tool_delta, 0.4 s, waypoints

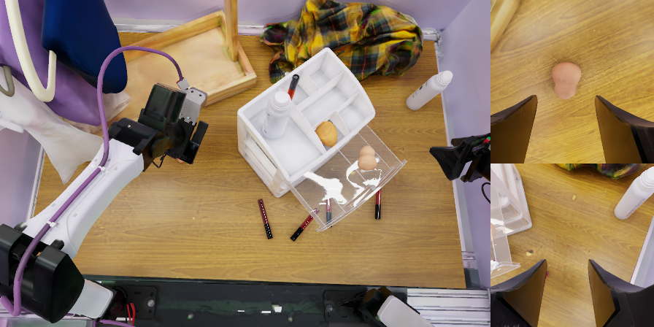R 414 606 191, -33 51 79, 92 1 38, 45. L -151 748 235, 18 91 39, 90 1 -43, 65. Camera 826, 1 97 24, 100 -1 0

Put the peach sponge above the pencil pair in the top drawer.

R499501500500500500501 L480501556493498514501
